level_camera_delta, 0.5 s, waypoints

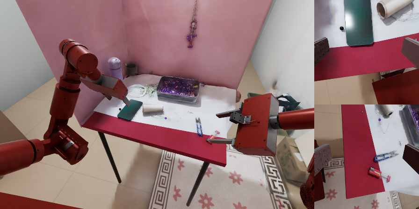R 209 400 336, -49 72 49, 41 -31 86, 94. L -168 422 509, 19 90 39, 90 0 -44, 94. Base. Head 8 41. Camera 575, 0 66 75, 100 0 0

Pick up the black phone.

R500500500500500500500 L500500500 B523490505
